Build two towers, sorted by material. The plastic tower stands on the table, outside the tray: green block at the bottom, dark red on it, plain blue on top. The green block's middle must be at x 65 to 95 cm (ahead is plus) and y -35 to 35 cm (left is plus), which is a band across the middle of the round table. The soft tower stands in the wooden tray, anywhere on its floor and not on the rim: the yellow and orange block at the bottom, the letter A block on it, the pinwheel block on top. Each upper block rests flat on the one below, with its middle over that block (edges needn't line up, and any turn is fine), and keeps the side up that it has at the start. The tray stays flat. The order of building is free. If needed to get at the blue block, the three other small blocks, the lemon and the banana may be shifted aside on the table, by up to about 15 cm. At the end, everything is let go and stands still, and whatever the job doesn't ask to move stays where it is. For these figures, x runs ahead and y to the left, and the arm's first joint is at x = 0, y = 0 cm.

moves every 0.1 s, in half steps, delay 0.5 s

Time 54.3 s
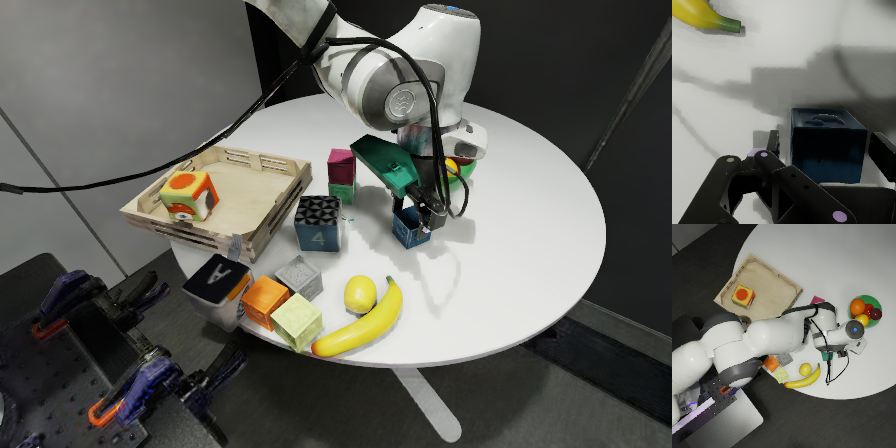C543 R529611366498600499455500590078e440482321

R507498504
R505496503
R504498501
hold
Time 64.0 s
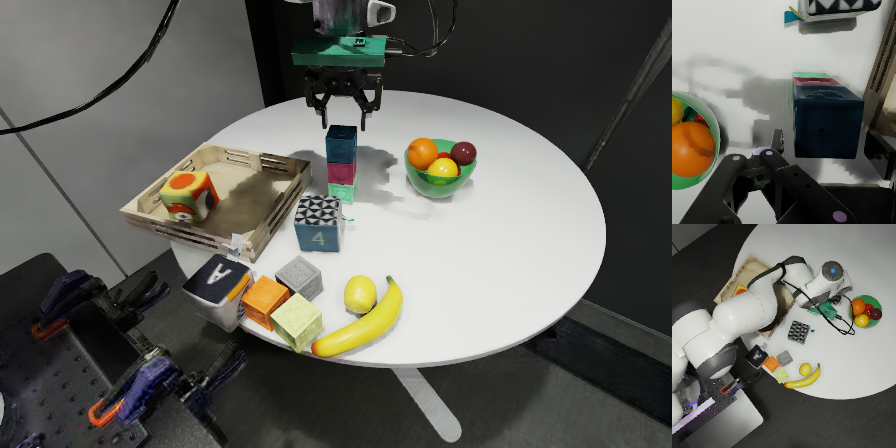C543 R499577402501600502402500519073e423463320

R424500395500516500500
R424502397501516498500
R425506400501518498500
R427508400501518498500
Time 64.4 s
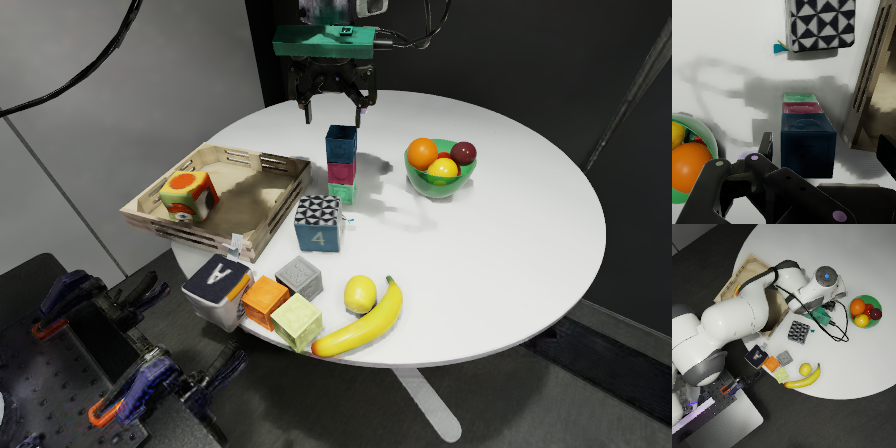C543 R493574392499600500402499520088e418456314

R427510400501518498500
R429512402501518498500
R430512403501518498500
R430512405501518498500
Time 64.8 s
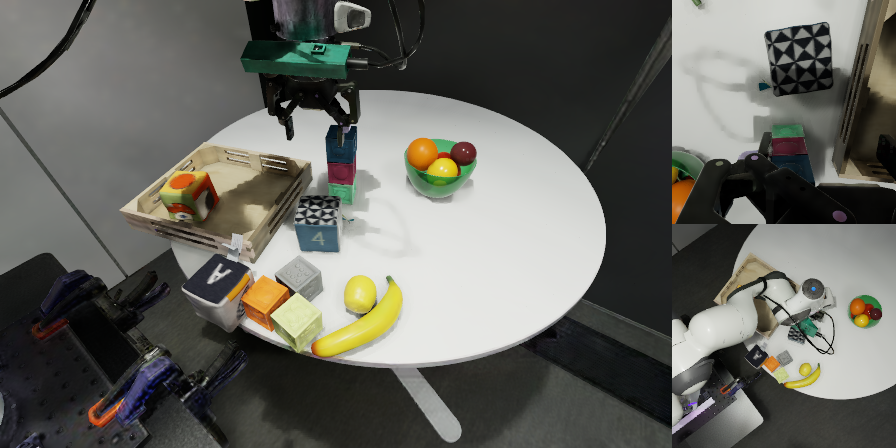C543 R485576380499600500403499525088e413449308

R432512405501518496500
R432512405501518496500
R432510405501516496500
R432510405501516496500
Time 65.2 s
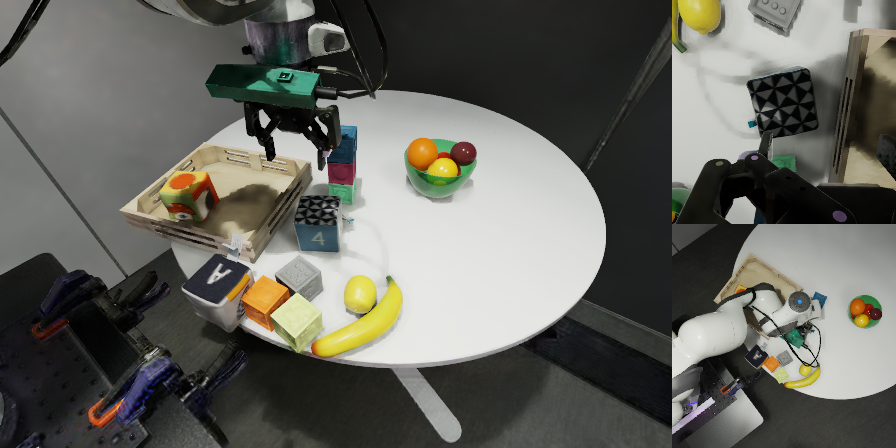C543 R478579369498600500405499532088e409445302

R434510406501516496500
R436510406501516496500
R438512407501514496500
R438512407501512496500
